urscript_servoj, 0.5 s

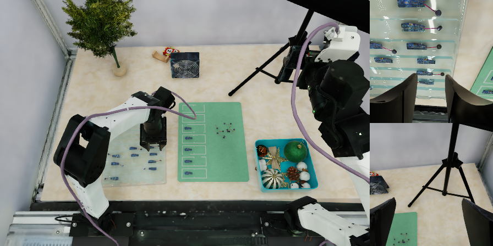R joints 21 56 78 -28 24 4, 315 -265 424, 99 -7 -11, -8 -100 -4, 86. L joints -31 103 70 -53 -6 -34, 259 146 49, 9 5 -99, 5 -100 -5, 39. Camera -155 16 959, 49 2 -87, 0 -100 -2
servoj([0.3581, 0.9811, 1.3633, -0.4812, 0.4235, 0.0746]) # right
rq_move(0) # right
servoj([-0.5479, 1.8003, 1.2233, -0.9315, -0.1036, -0.5920]) # left
rq_move(140) # left

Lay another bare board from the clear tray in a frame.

servoj([-0.5162, 1.7289, 1.1153, -0.8419, -0.0786, -0.5549]) # left
rq_move(139) # left
